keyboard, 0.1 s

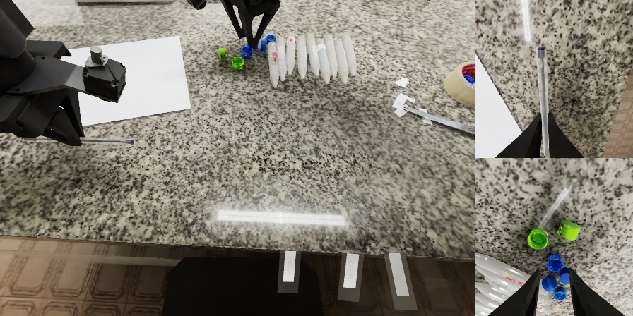R 20 220 384, 2 100 1, -54 0 84, 33. L -202 212 152, 0 100 0, -4 0 -100, 7. Base. Camera 258, 0 87 50, 100 -1 0

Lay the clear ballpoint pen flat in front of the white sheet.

R> f6 L> x7
